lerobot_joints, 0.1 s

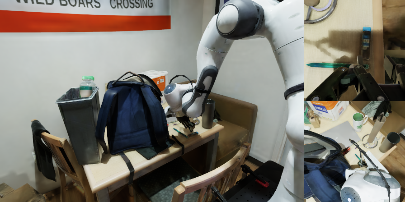R joints -3 30 -3 -122 -58 147 -46, 562 -128 73, 8 -51 -85, -100 -1 -9, 40. Camera -61 516 588, 80 -49 -35, -54 -84 -4
{"j1.pos": -2.7, "j2.pos": 30.2, "j3.pos": -3.5, "j4.pos": -122.3, "j5.pos": -58.2, "j6.pos": 146.6, "j7.pos": -46.0, "grip.pos": 46}

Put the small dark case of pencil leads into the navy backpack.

{"j1.pos": -2.8, "j2.pos": 32.4, "j3.pos": -4.0, "j4.pos": -120.1, "j5.pos": -59.7, "j6.pos": 146.9, "j7.pos": -47.3, "grip.pos": 46}
